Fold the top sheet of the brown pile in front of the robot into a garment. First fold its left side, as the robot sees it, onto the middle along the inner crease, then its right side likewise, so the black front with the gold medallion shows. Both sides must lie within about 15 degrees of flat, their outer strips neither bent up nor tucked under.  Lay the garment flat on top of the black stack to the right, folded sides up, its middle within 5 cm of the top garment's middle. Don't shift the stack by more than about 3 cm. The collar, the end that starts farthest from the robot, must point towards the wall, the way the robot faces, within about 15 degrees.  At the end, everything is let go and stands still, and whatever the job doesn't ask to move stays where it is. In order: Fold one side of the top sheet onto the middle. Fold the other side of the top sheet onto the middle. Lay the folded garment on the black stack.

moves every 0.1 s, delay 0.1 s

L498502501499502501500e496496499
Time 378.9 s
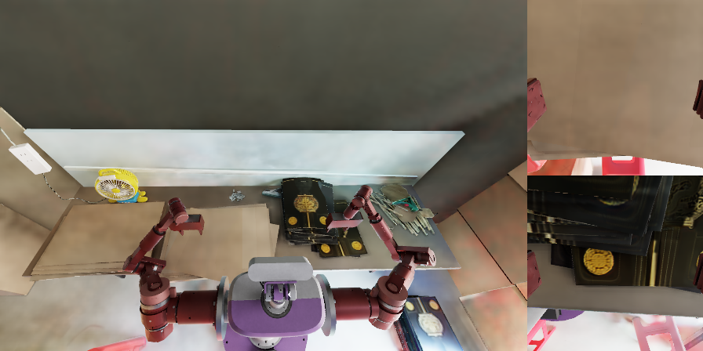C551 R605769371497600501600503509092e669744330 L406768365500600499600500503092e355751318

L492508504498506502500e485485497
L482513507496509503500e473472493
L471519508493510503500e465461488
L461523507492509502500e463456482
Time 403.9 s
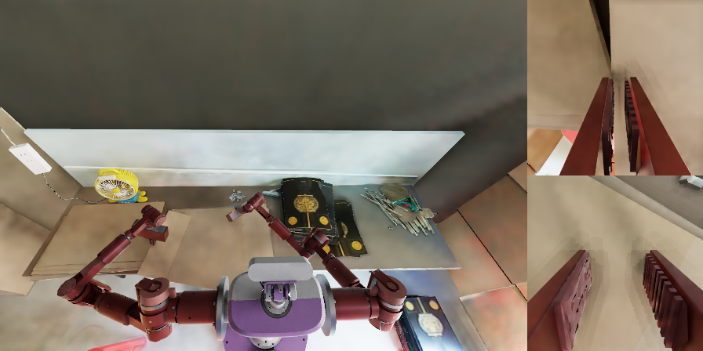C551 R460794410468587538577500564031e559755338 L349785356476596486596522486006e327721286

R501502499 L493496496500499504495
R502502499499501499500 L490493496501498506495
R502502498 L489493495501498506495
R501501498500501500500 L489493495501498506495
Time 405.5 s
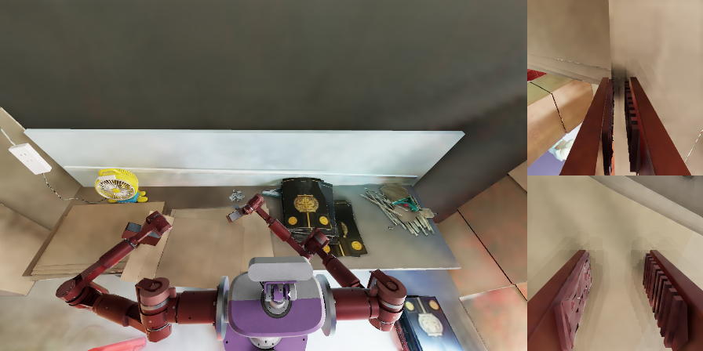C551 R461794408470587540580500559031e559756338 L335772348442580485581558496006e327721285

R501501499 L498494497500499506495
R501501499 L500493498500499507495
R501502499 L500494499501499507495
R501502499 L500495499500500506495
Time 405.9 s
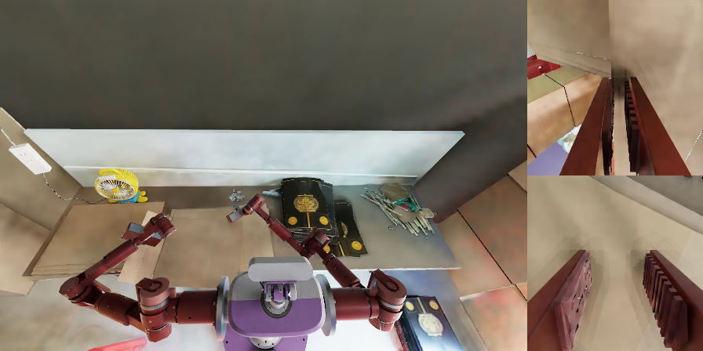C551 R461794408470587540581500559031e560756338 L334770347434574484575566498006e327722287

L500495498500500505495
L500495498501499504495
L500497499500499503495
L501498500500500503495
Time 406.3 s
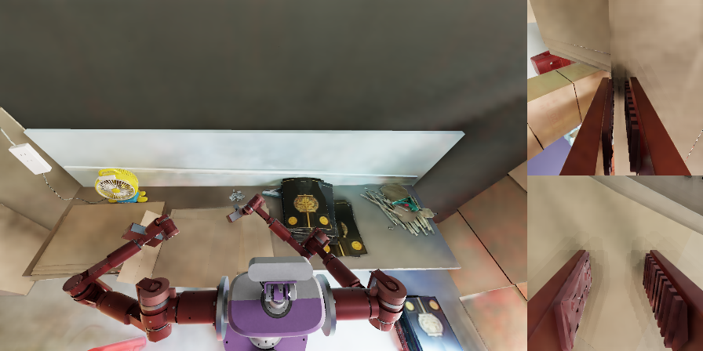C551 R461794408470587540581500559031e560756338 L334768346429569484570571499006e328723289

L502497500500500504495
L502497499500500504495
L502498500
R501502500 L502498500500500502495
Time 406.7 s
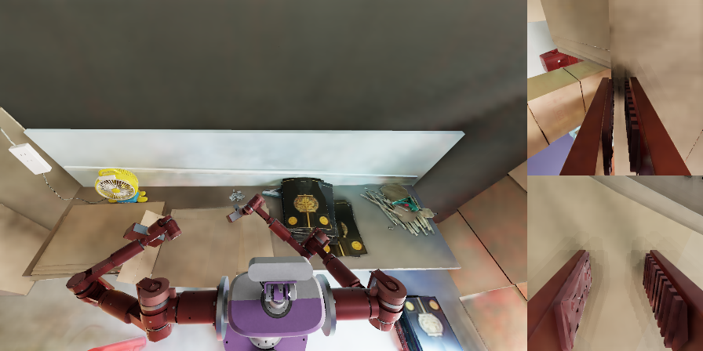C551 R461794408470587540581500559031e560756338 L335767346426565484566575499006e329724291

L502498500500500503495e500495505
R501502499 L502498500500500503495e500494505
L501497500
L501498500500500502495
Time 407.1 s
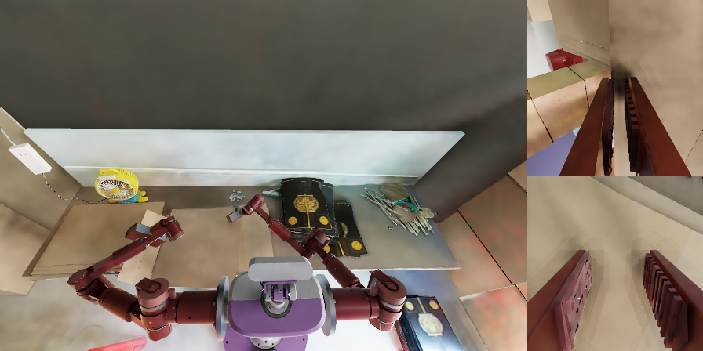C551 R461794408470587540581500559031e560756338 L335766346424562484563577499006e329723293

L501498499500500503495
L502498499500500503495
L502498500
L502499500500500502495
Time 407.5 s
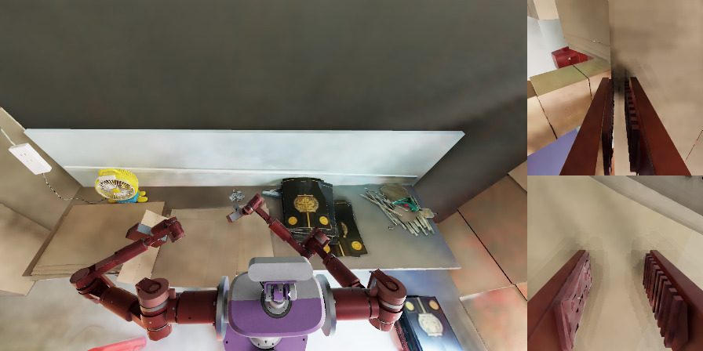C551 R461794408470587540581500559031e560756338 L336765346421560483561580499006e330723295

L501498500501500503495
Le500494504
Le499493503
hold
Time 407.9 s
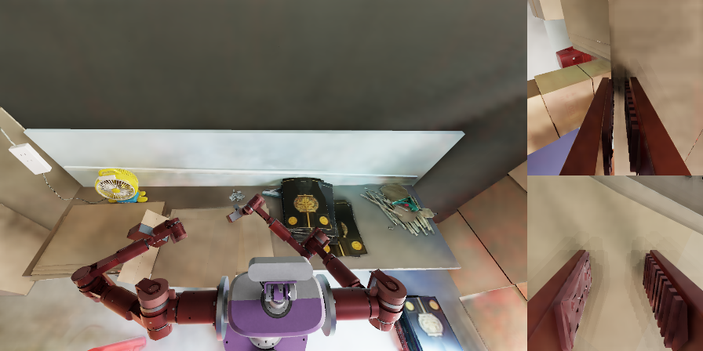C551 R461794408470587540581500559031e560756338 L336764346420557484558581499006e330723296

hold
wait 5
R501502500499506500500
R502502500499512500500
R501501499500514499500
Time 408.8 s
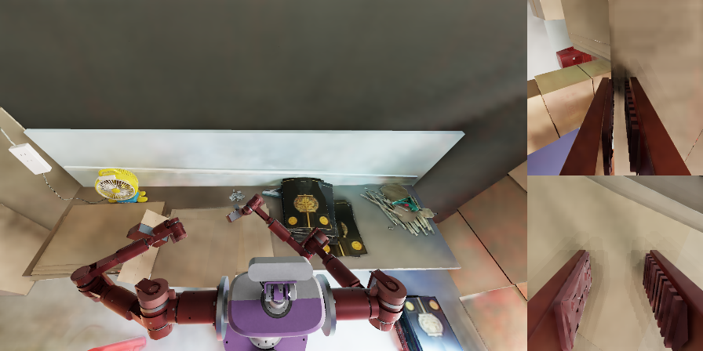C551 R461794408473587541584501554031e559756338 L336764346420557484558581500006e330722296

R501502499500514499500
R501496499499507500500 L500500502
R501489499 L501500505
R502493500 L501500504
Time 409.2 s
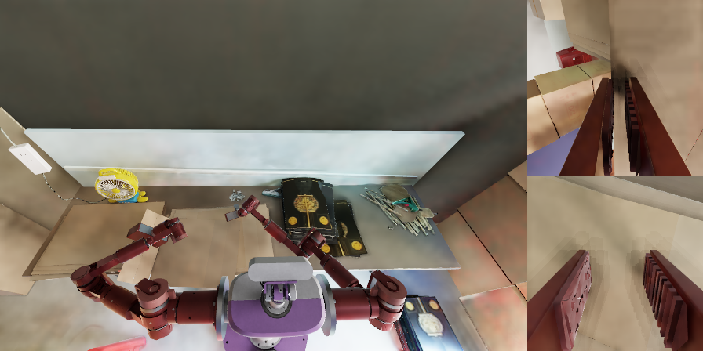C551 R463794408480588544591500541031e555754337 L336764346420557484558581500006e330722296

R503492500500499500534 L500500504e500494506
R505489499500499500534 L500500505500499500495e501494508
R506488499500499500512 L501499507
R506488499 L501499507500499501495
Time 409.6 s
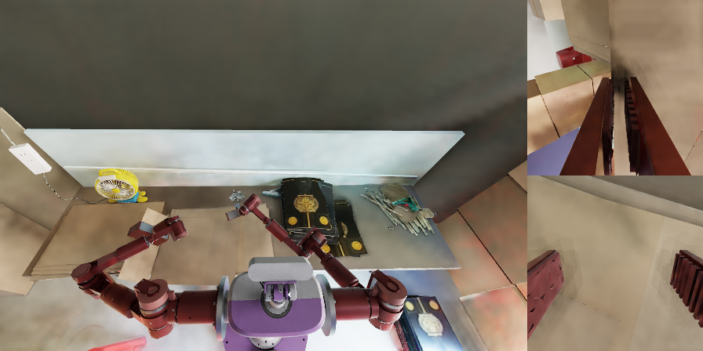C551 R464790407480588543591500542064e556754338 L337764348420557483558581500006e331721299

R507488499501499500500 L501499506
R506488498 L501500506
R506489499500499500500 L501500506
R507491498500498500528 L501499506500500502495e502494509
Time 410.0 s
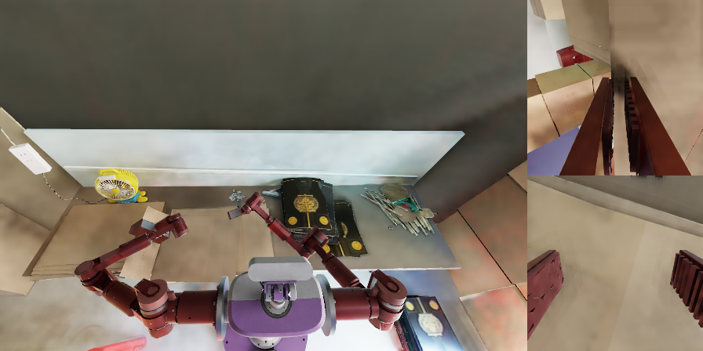C551 R467784407479588544590500543064e558754339 L337764351420557483558582501006e332721301

R509492497500498500528 L501498506e503493510
R510492497499498500507 L502498507500500502495
R510492497500497500500 L502499506
R510491497 L502499506500499502495
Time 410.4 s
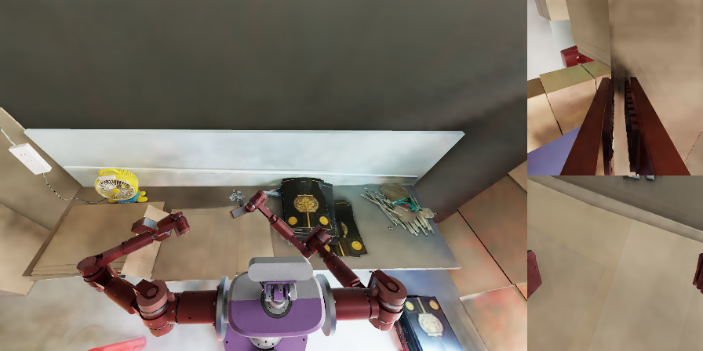C551 R471780406478588543589500546092e561754341 L338764354418555482555583500006e333720305

R510491497500498500500 L502498506
R510492497 L502499506500500501495e503494509
R510493497500498500500 L502499506500500502495e502492509
R505496498 L504497509500500504495
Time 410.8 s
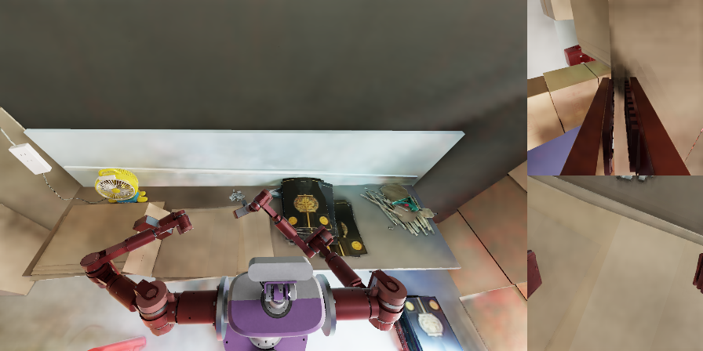C551 R475776405476587543587500549092e564755342 L338763356417552482553585501006e334720309

L506496511500499506495
L507496511500499506495
L506497509500500505495
L506496507500500506495
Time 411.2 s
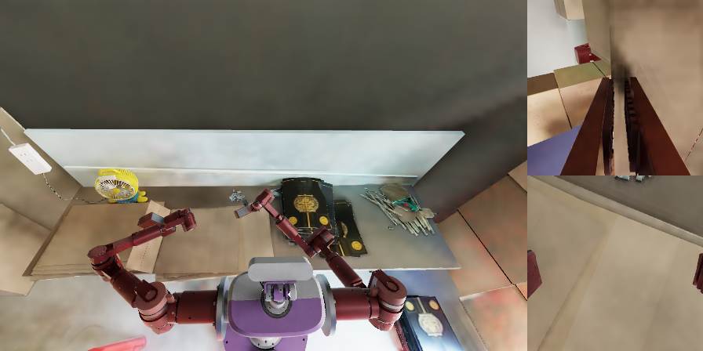C551 R476776405476587542587499550092e565756342 L340762360413546481546589501006e338718316

L507496505500500506495
L508496505500500506495
L507497505500500506495
L504497503500500503495
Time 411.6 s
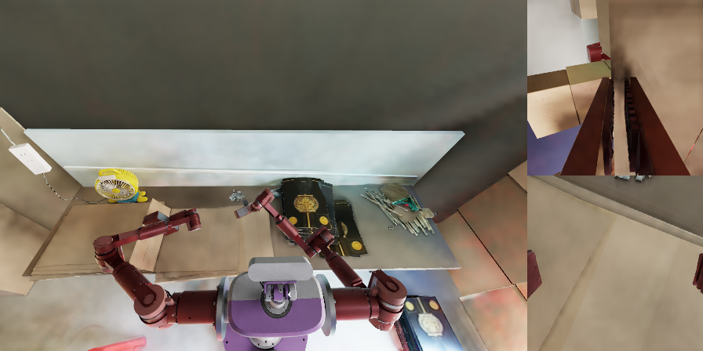C551 R476776405476587542587499550092e565756342 L343761362409537480538593501006e341713323

L504498501500500503495
L505498501500500504495e508487513
L505497501500500504495
L505497501500500504495
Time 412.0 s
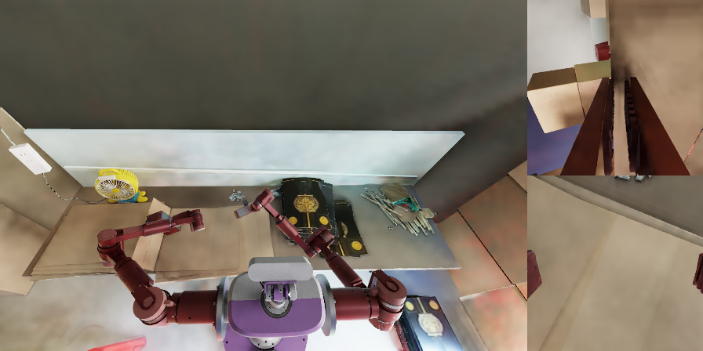C551 R476776405476587542587499550092e565756342 L345760363407532480532595501006e344708328

L505499500499500504495e509490512
L504499500499500504495
L502498501
L502499500500500501495e506487508
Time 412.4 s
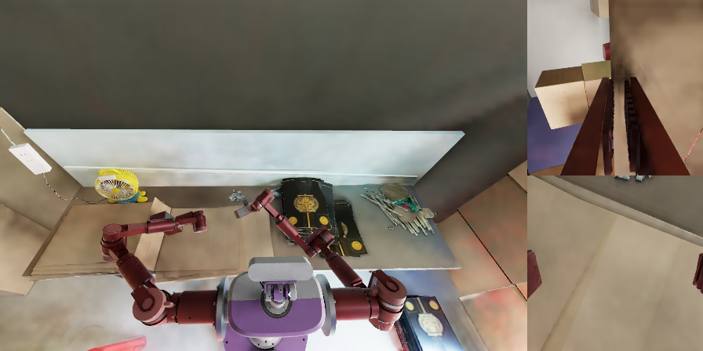C551 R476776405476587542587499550092e565756342 L347760363406527480527596501006e347705333

L503500500500500502495e509483511
L503498501500501503495
L503499501
L503499500500500502495e509487509
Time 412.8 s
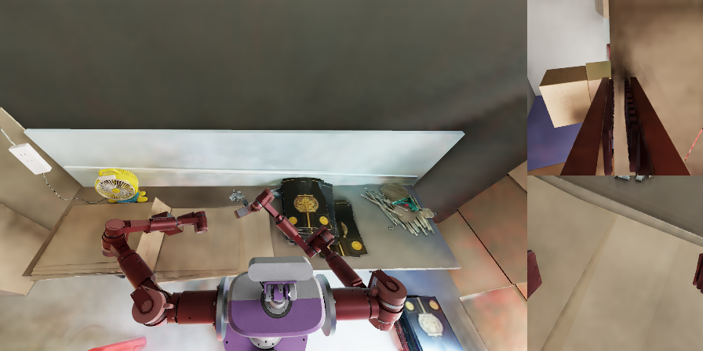C551 R476776405476587542587499550092e565756342 L348759363405524480524597501006e350701336

L502499500e511482512
L502498501500500502495
L503499501
L503500501500500502495e511486510
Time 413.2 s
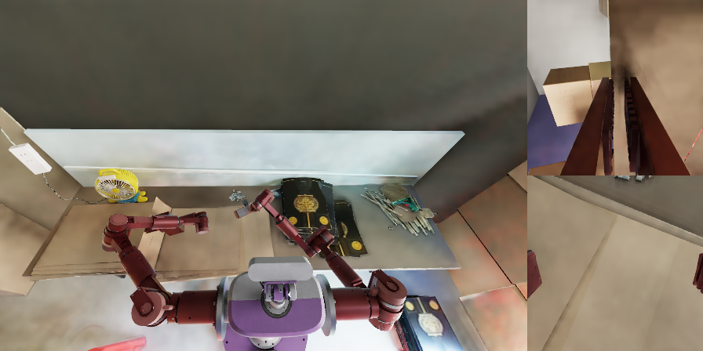C551 R476776405476587542587499550092e565756342 L349759363404521480522598501006e353697340

L502500500e514482512
L502498501500500502495
L503498501
L503499500499501502495e514486510
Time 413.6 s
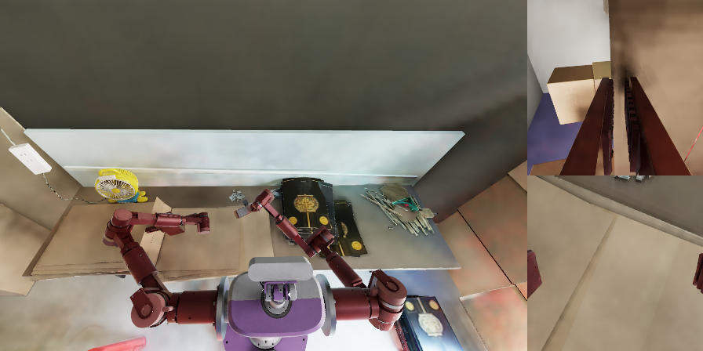C551 R476776405476587542587499550092e565756342 L350759363404519480519598501006e357693343

Le517482511
L501498501500500501522
L502499501500500500522
L500500500500500500509
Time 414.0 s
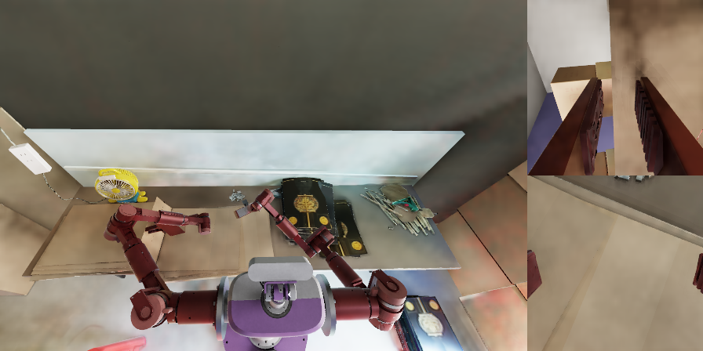C551 R476776405476587542587499550092e565756342 L351759363403516480517599500023e361689346

hold
hold
hold
L501501500500500492540
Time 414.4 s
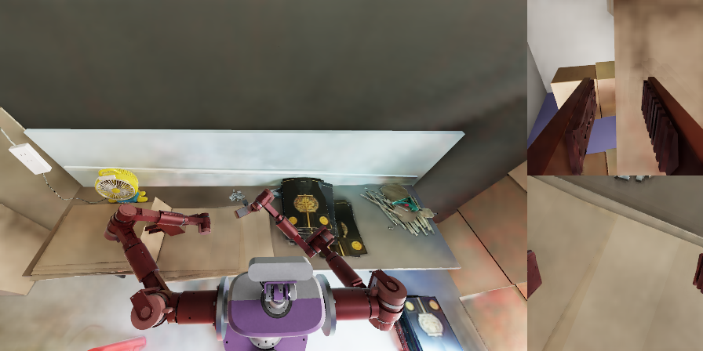C551 R476776405476587542587499550092e565756342 L351759363403516480517599500027e360688345

L501502500500500483540
L500501500501500481540
L500500500501500481524e476481475
L500500500500499481507e475484473
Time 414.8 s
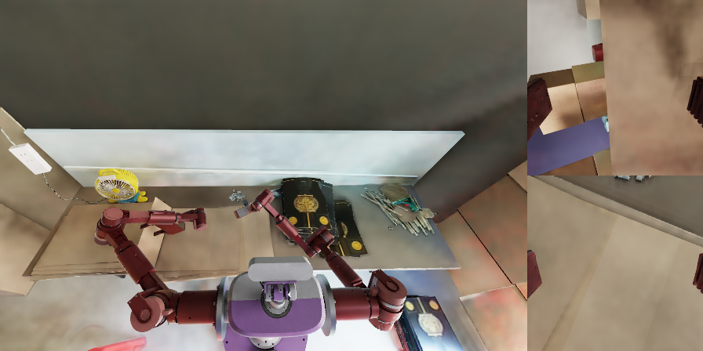C551 R476776405476587542587499550092e565756342 L351759363410538480539592501088e353684338

L500500501501499481500
L500501500501500481500
L500500500501500481500
L500501500501499481500
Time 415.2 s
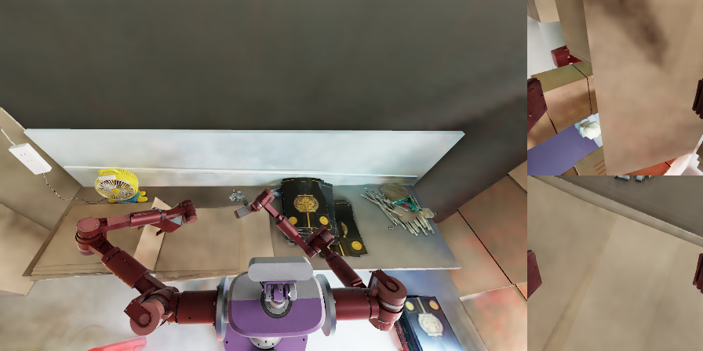C551 R476776405476587542587499550092e565756342 L351760363425563481564577501091e342680325

L501501500500499481500e477513467
L501500500500499481500e479516468
L500502499500499481500
L501501499501499482500
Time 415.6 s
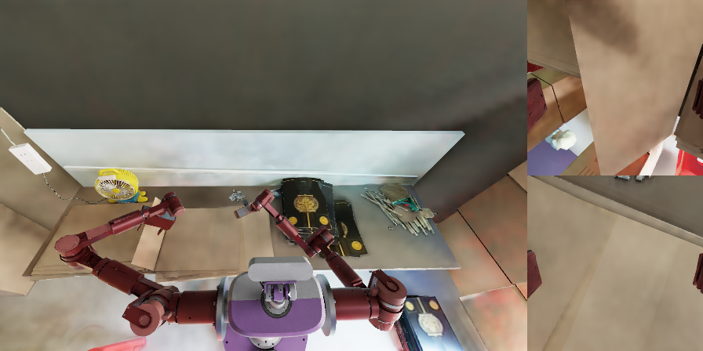C551 R476776405476587542587499550092e565756342 L352760363446582481583555501091e333684310

L501500500501499482500
L501500500500499481500
L501500500501499481500
L501500500501499481500e491516476
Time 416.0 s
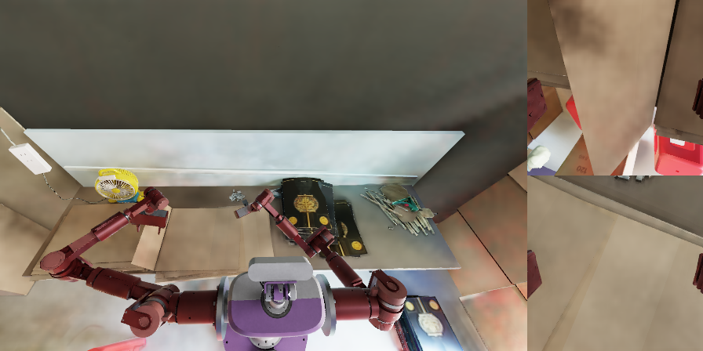C551 R476776405476587542587499550092e565756342 L352760363471594482596530502091e328688299

L501500500500499481500e493515480
L501502499500500481500
L501500500500500481500
L501500500500499481500
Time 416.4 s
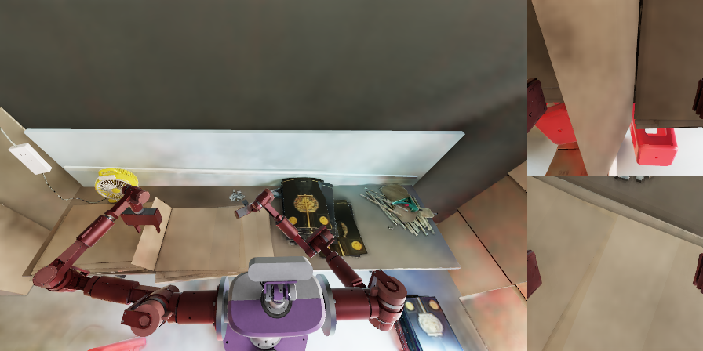C551 R476776405476587542587499550092e565756342 L353760363500598482600501501091e325693290

L502500500500499481500
L501500500500499490500
hold
hold
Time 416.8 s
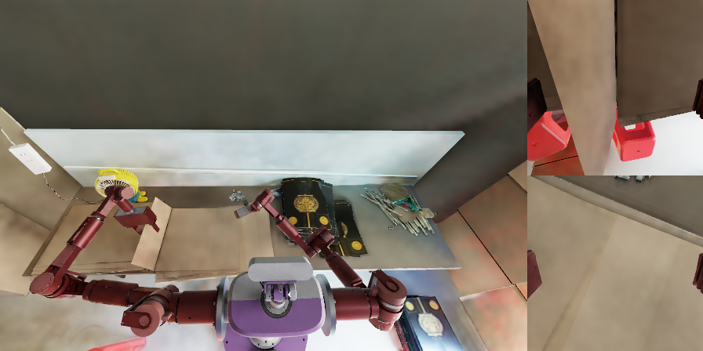C551 R476776405476587542587499550092e565756342 L353760363520597483598480503091e324695286

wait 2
R499501497498500501500e500501499
R494505488495500505500e500507493
R489510475491500510500e501516485
R485513463486501515500e501523478
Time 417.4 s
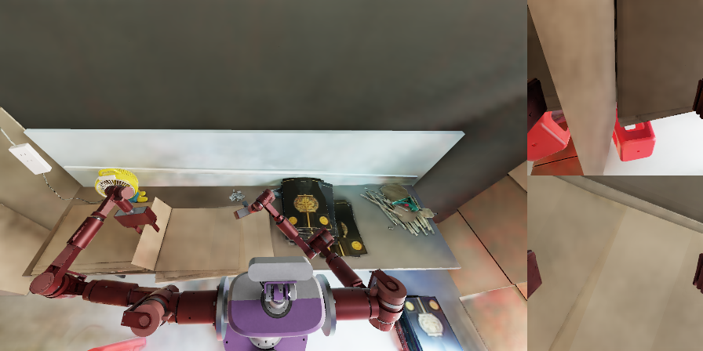C551 R475777401471588537586507550092e565758339 L353760363520597483598480503091e324695286

R483512453482502519500e501528470
R484509447478504522500e501531462
R486503445475506524500e501532455
R492496446473507526500e502533448
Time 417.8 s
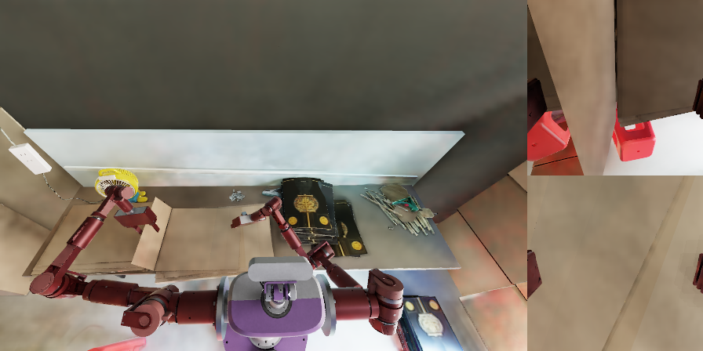C551 R468781379447584513581546538092e566770325 L353760363520597483598480503091e324695286

R500490449472509528500e503532440
R509486455471512528500e504529433
R520484462470514527500e504523430
R531483470470516526500e504517426
